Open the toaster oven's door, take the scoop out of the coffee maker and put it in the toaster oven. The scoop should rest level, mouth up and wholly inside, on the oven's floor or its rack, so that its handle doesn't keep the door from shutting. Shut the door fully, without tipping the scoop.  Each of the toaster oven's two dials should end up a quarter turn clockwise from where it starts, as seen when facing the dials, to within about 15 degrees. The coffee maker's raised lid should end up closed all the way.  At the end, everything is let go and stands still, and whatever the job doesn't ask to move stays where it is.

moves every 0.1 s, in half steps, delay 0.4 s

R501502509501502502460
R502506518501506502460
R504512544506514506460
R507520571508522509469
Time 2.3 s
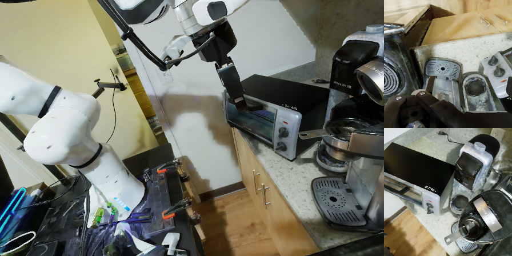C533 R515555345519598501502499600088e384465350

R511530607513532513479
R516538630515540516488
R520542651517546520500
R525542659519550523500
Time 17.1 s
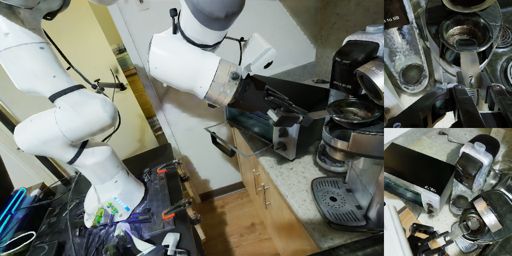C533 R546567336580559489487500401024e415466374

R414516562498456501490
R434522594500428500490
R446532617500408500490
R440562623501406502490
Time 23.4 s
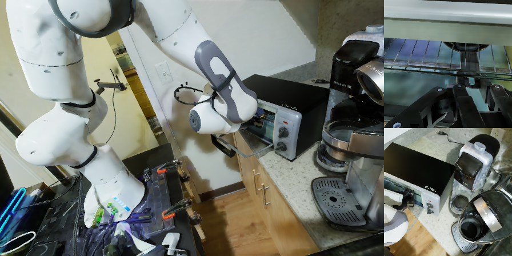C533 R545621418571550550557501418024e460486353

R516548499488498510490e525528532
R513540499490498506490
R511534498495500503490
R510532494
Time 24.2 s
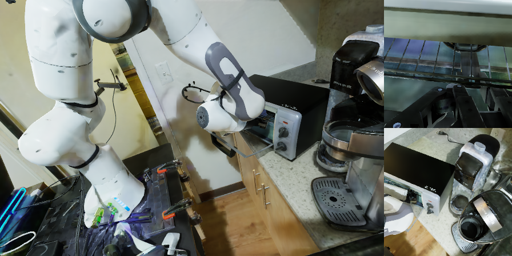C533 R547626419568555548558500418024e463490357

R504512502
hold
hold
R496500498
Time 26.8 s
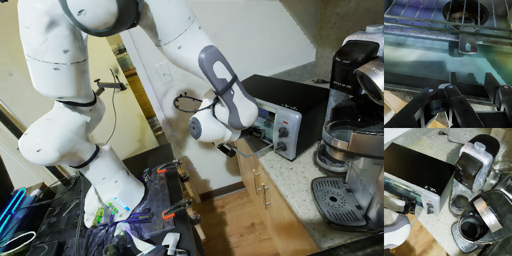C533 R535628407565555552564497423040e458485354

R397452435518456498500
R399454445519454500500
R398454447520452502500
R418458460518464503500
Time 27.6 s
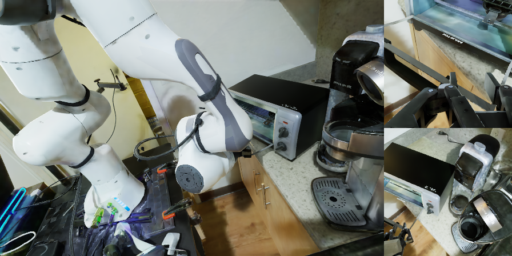C533 R510621381537549579591495460040e446477341

R480474520510496505500e489490512
R480474520510498505500
R481474522510498505500
R483478518510498505500
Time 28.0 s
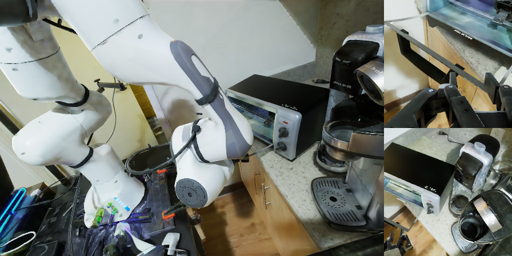C533 R507620379533548581594495465040e444476339

R489484509507498503500
R495492503
hold
hold
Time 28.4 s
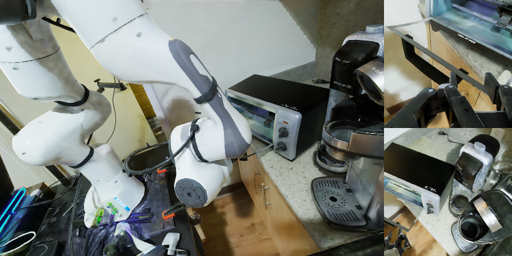C533 R505618381531546583594498466040e444476339

hold
hold
hold
hold
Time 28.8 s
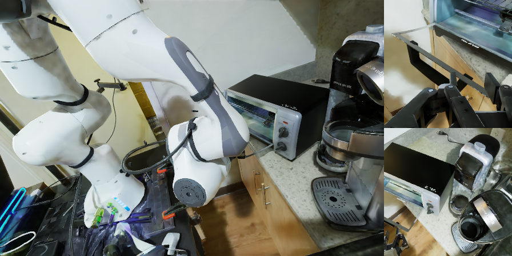C533 R504616382531545584594499466040e443475340

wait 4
R501514497498500501460
R501524494497500502460
R499556487492500503462
R497586481488500503472
R501614476483500503481
R506630475483500503491
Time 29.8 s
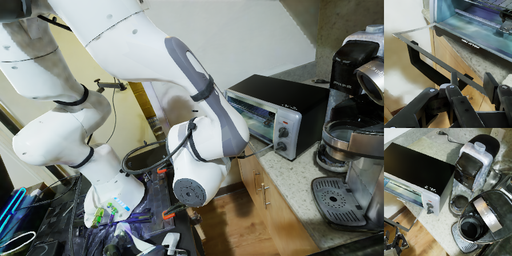C533 R504617381531545584594500466023e444476339

R530614491485500502500
R551592506488500500500
R567556519492502498500
R575526526492502495500
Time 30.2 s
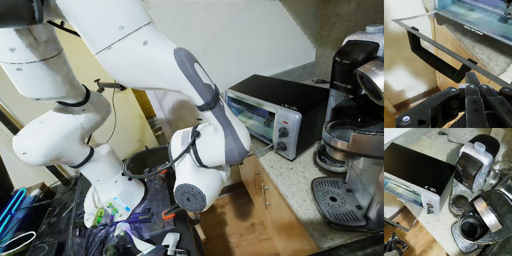C533 R502626379529550582594501466000e449479338

R567482519493506497500
R558446509494510499500
R555414508496520500500
R556388510497528499500
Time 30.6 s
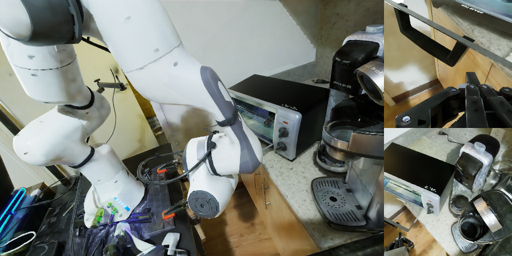C533 R508635380528552581594501467000e456485337

R569374527500536496500
R577370539503538493500
R587386551506538494500
R595402561507538493500
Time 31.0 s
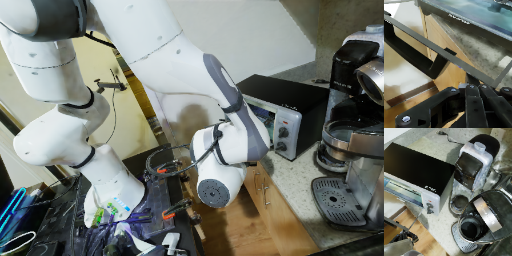C533 R515628382532552579593501462000e453482340

R594430559507532493500
R592452555507528493500
R588474546508522495500
R583488537507518496500
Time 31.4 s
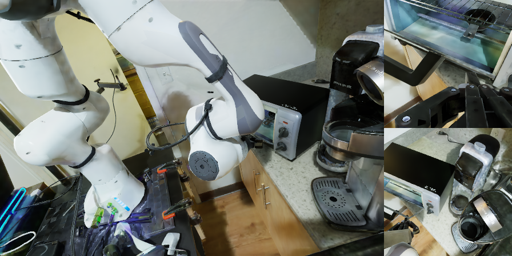C533 R527612388547548574585500447000e445475346

R570504529505514497500
R562514523502512499500
R545518514500510500500
R531520509497508499500
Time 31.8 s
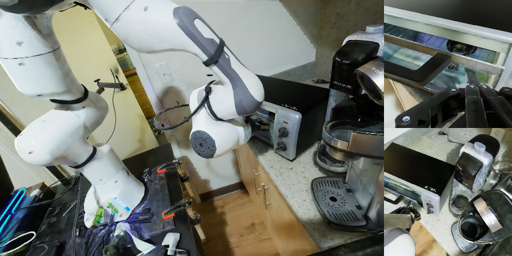C533 R539604396557541571578500438000e445475349

R523518502496506500500
R517518501494506499500
R514516500493504500500
R514516500493504500500
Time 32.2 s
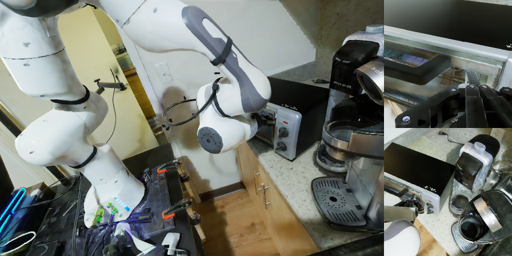C533 R544603399559539571577501436000e447476349

R501514497
R487510491499502498500
R457506477
R431502466504502495500
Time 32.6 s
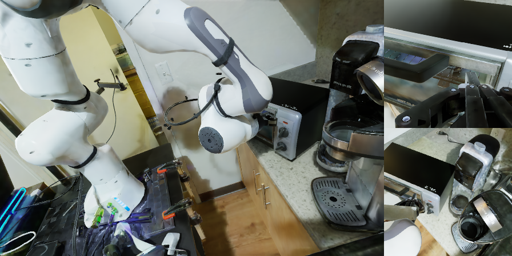C533 R545604399559539570576500435000e448476349

R425496464506502494500
R429484467507502493500
R449476475506502494500
R464470485504500495500
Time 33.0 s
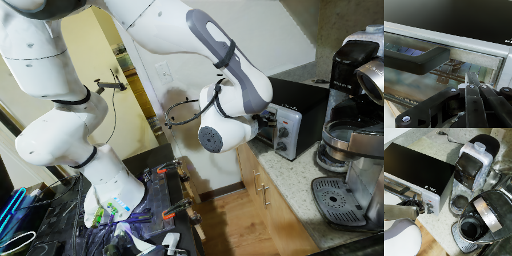C533 R543607398560541569576500435000e448477349

R474470493504500495500
R478472495504500495500
R478474495
R478476495
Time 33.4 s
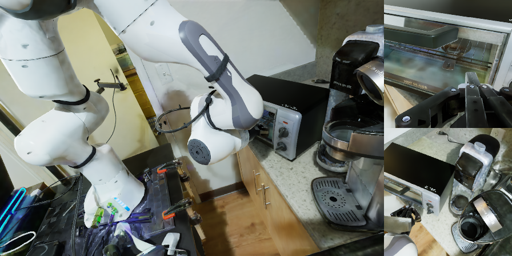C533 R537609394561540569575500434000e447476347

R481480493
R489484493
R492492495
R497498499
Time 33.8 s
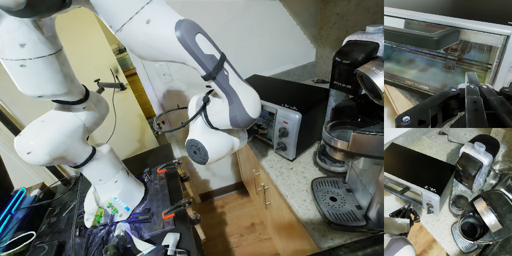C533 R535607394561538570575500434000e445475348

hold
R504504502
R504504502
R504504502
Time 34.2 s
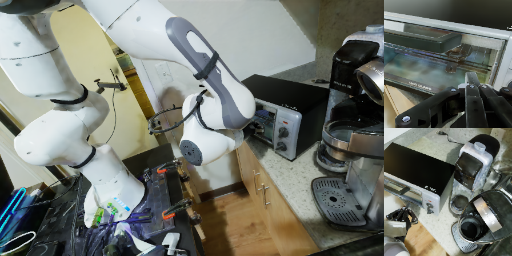C533 R533605393562537570575499434000e443473348

R504504502
R504504502
R504504502
R504504502
R504504502
R506508491504502500536
R510512482509508499536
R518522453519518497534
R525532427529530493524
R533542406537538491515
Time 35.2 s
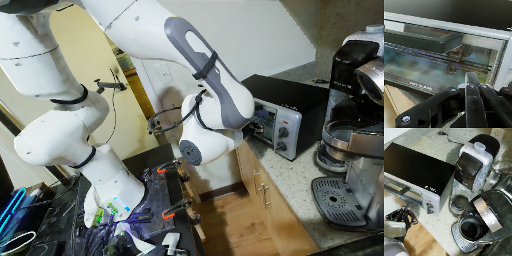C533 R533605393562536570575500434007e443474347

R535552395542542488507
R545550424534536490500
R556548457525526491500
R564534500516514495500
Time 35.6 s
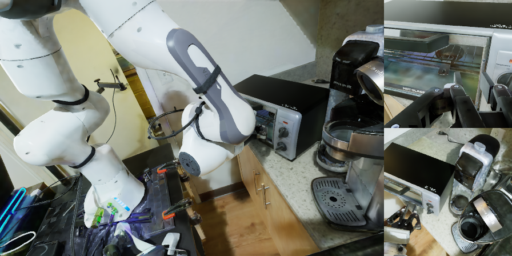C533 R536606386570527566567507426036e447478343

R565522525507506496500
R556514533
R547510534
R530510526
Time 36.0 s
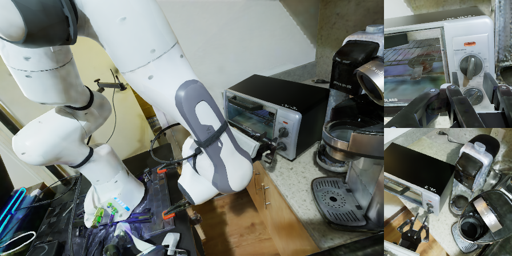C533 R542612376581513557555517418036e456486335

R519512514
R510512508
R506512506
R506512506
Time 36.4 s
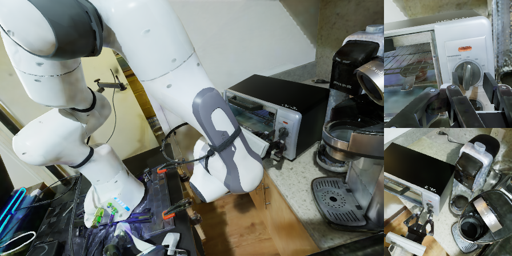C533 R549612380582510557555517418036e460490334

R506510506
R504510507
R503508505
R502504503
hold
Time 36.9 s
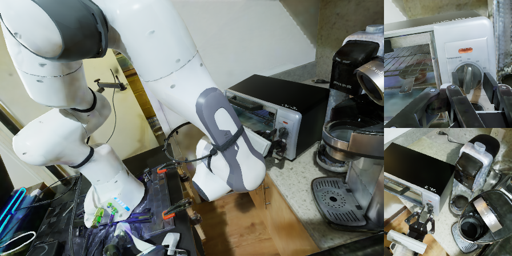C533 R550613380582511557555517418036e461491334

hold
hold
hold
R497498499500500500464
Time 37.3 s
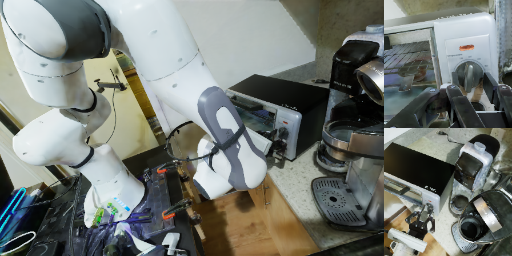C533 R550614381581512557555517418036e461491335

R497498499500500500464
R497498499500500500466
R497498499500500500476
R497498499517502513485
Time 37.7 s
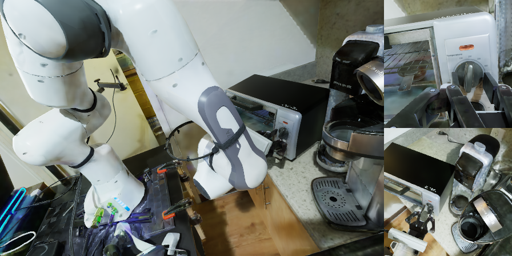C533 R550614381581512557555517418029e461491335

R501498497533506522489
R501498497565510546489
R500498496594514566489
R500498496615518581490
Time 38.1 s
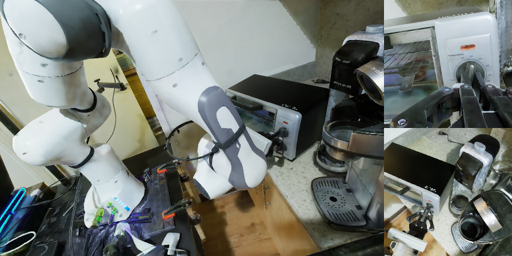C533 R550614381581512557555518418011e461491335

R500498496625518589490
R500498496628518590490
R500498496628516590490
R500498496612514576490
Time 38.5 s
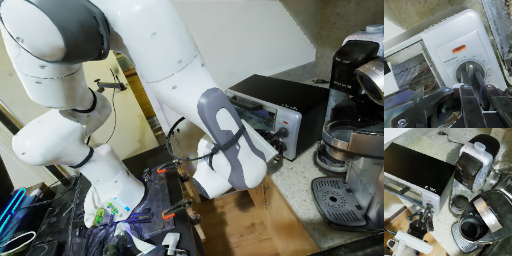C533 R550614381582513556539560430011e460491332

R500498496594510563490
R500498496562506541490
R501498497536500522490
R501498497519498512490
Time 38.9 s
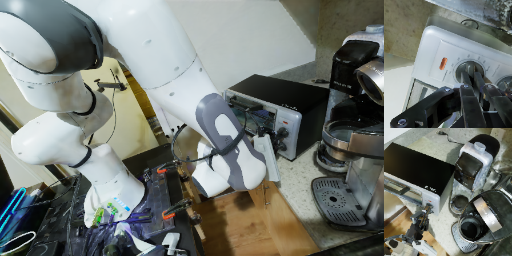C533 R550613381582514555497598480011e459492328

R501498497510496505490
R501498497508496505490
R501498497507496503490
hold
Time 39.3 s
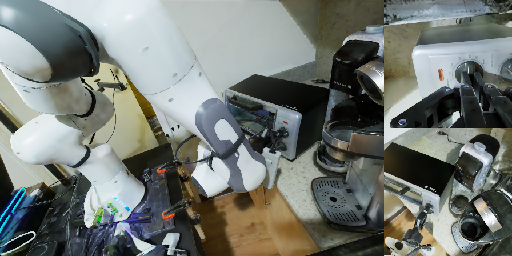C533 R550613381582514555481598504011e458493325

hold
hold
hold
hold
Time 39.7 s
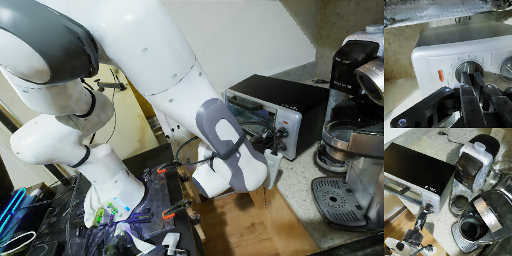C533 R550613381581514557479598506011e458493325

hold
hold
R501498497499500498526
R501498497499500498526
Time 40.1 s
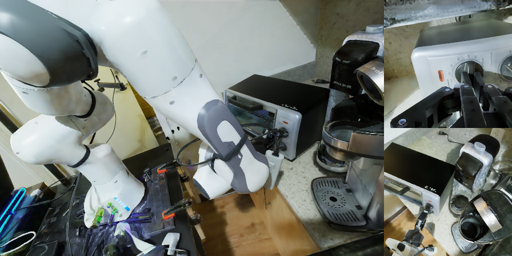C533 R550613381581513557479598507010e458494324

R492498491499500498525
R483498492500500500517
R462496484497498499508
R440494476
R436500477486496492500
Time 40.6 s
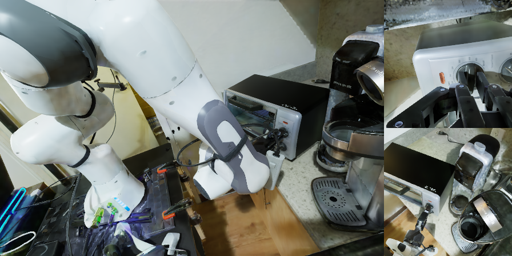C533 R551612379581513557480598507032e458494323

R439502479473496484500
R452510492450492470500
R462518503434486459500
R469528510417482451500
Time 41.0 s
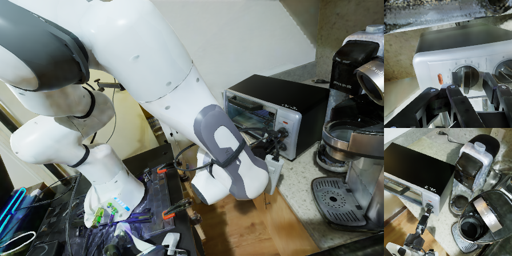C533 R546614375581515557480598504036e457493322

R474538514406478446500
R477542517411478450500
R484544515421480453500
R501540521439486463500
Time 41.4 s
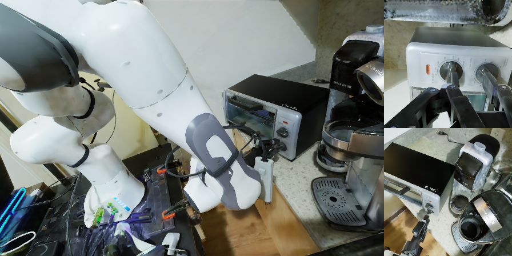C533 R543618372581518556495597477036e457493322

R519538526453490471500
R535532532469496482500
R542530537482498490500
R539526535488500496500
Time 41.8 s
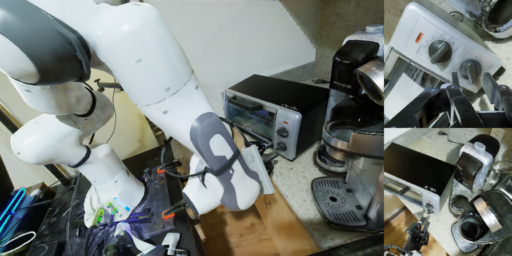C533 R540624374579522557520579442036e459494325

R534524531492502498500
R521520522493502500500
R511518517493502500500
R505516511493502500500
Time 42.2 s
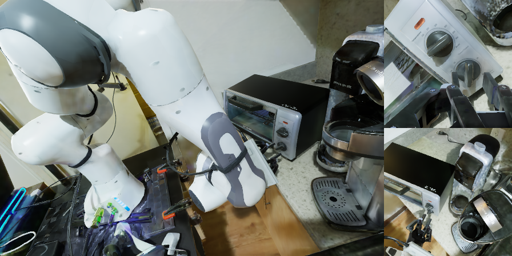C533 R546627378579521557528571435036e463497327

R501512509494502499500
R501512509494502499500
R499510510
R499510510
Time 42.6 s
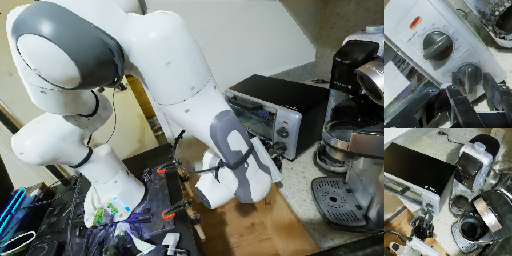C533 R548627379579522557528570434036e465499328

R500506507
R500504504
hold
R500500496
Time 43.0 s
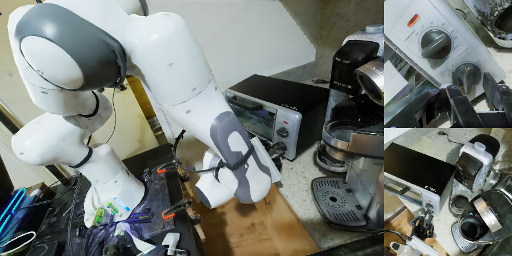C533 R548628380580522556528569433036e465499328

R500500496
hold
hold
hold
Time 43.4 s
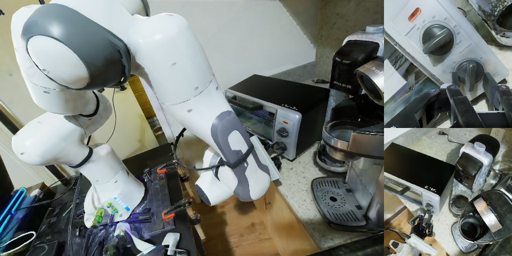C533 R548629380580523556528568432036e466500329

hold
R500498500501500502464
R500500500501500502464
R500500500501500502466
R500500500501500502476
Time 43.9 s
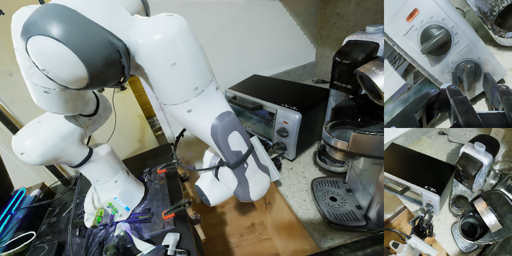C533 R548629380580523556528568432036e466500329

R500500500516504511486
R499500498531510523490
R499500498565518546490
R499500498591526565490
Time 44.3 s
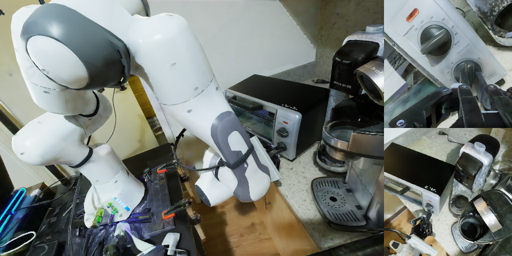C533 R548629380580523556527569433011e465500329

R499500498612532580490
R499500498623534586490
R499500498626534586490
R499500498626534586490
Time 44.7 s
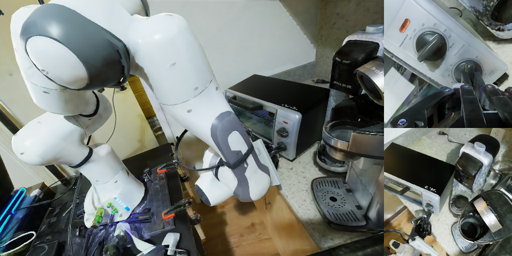C533 R548629380580523555510586450011e465500328

R499500498608528574490
R499500498592524563490
R499500498561514540490
R499500498536508522490
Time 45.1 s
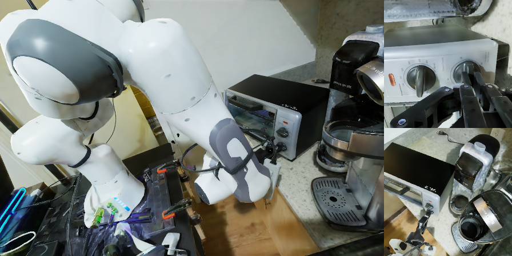C533 R548628380580524555465593510011e463501322

R499500498518502510490
R499500498510500505490
R499500498507498503490
hold
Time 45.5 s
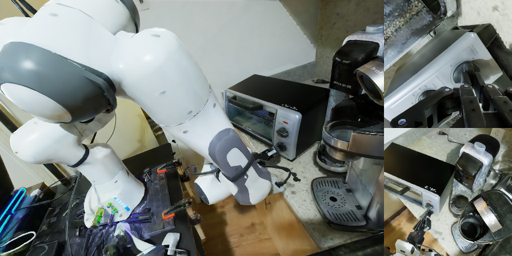C533 R548628380580524555447572545011e462503317

hold
hold
hold
hold
